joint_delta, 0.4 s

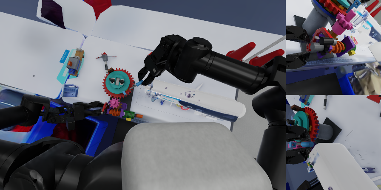R joints -86 -18 92 -96 155 -26 -68, 343 112 215, -35 33 -88, -70 -72 0, 16. L joints 70 86 3 -93 -13 -45 18, 183 297 61, 39 -76 -52, -84 -7 -53, 22. Camera 149 58 863, 20 5 -98, 24 -97 0

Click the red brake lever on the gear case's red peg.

R500500500500500500500484 L508489514479501518484487
